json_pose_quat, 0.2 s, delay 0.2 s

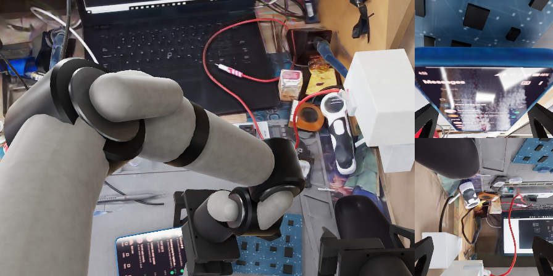R 254 -182 127, 79 -1 -61, 3 100 2, 89. L 284 50 34, -6 45 -89, -99 -12 1, 79. Camera 16 38 821, 50 -4 -87, -8 -100 0
{"right": {"position": [0.254, -0.182, 0.127], "rotation": [0.439, 0.018, 0.898, 0.001], "gripper": 0.089}, "left": {"position": [0.284, 0.050, 0.034], "rotation": [0.151, -0.726, 0.647, 0.179], "gripper": 0.079}}

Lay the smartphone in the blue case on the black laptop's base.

{"left": {"position": [0.343, 0.039, 0.074], "rotation": [0.169, -0.661, 0.713, 0.160], "gripper": 0.038}}
